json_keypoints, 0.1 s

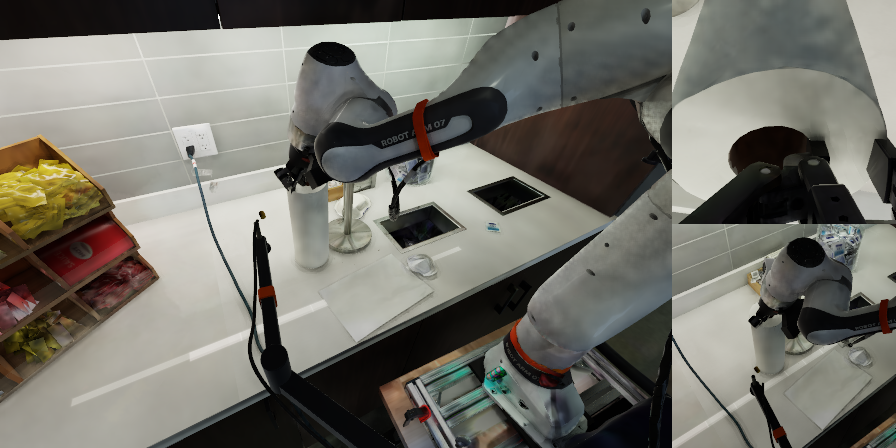R 489 388 290, 40 15 -90, -34 94 1, 27. Camera -99 519 680, 70 -29 -65, -38 -93 0
{"arm": {"points": [440.8, 369.2, 398.1, 496.7, 365.5, 289.4, 480.5, 409.5, 289.7]}}

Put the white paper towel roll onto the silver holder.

{"arm": {"points": [437.9, 369.3, 449.0, 488.9, 378.4, 340.4, 482.0, 397.2, 340.5]}}
